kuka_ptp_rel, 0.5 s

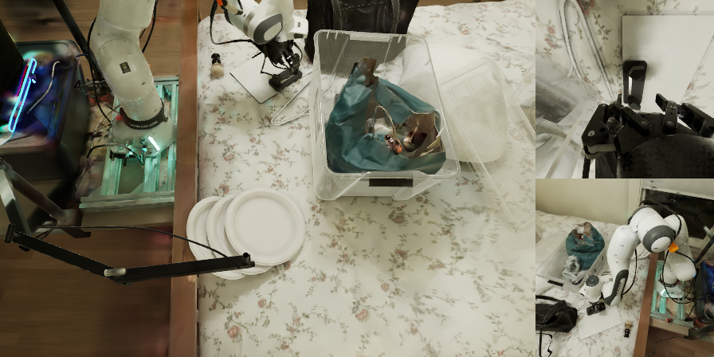R joints 24 27 6 -135 -8 171 3, 468 286 73, 14 10 -99, -57 82 0, 78. Camera 310 -715 1068, 4 46 -89, 100 -8 1

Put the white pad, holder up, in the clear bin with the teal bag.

PTP_REL {A1 1.01, A2 4.16, A3 -1.31, A4 1.32, A5 -0.48, A6 2.90, A7 0.29}
GRIP(77.6)
